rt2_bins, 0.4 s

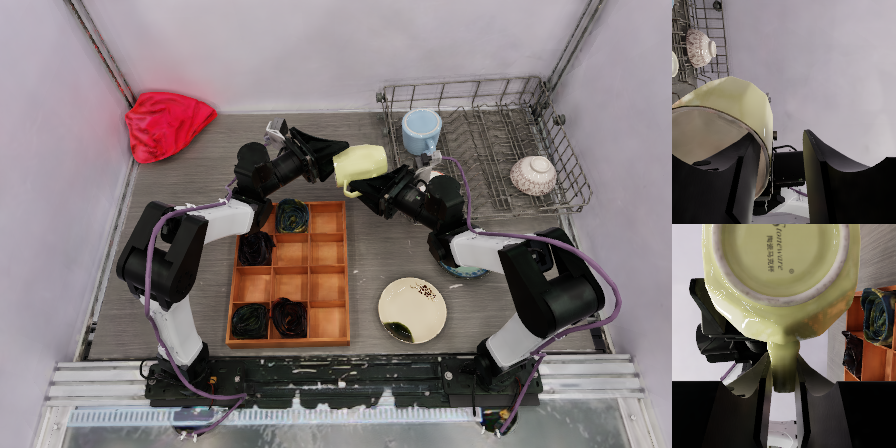R 350 -39 207, 65 76 -7, -2 -7 -100, 14. L 410 -7 254, 57 -82 6, 1 9 100, 30. Camera -170 -5 965, 49 1 -87, -1 -100 -2

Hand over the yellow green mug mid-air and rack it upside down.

0 162 95 139 113 112 108 255 125 149 123 129 132 127 165
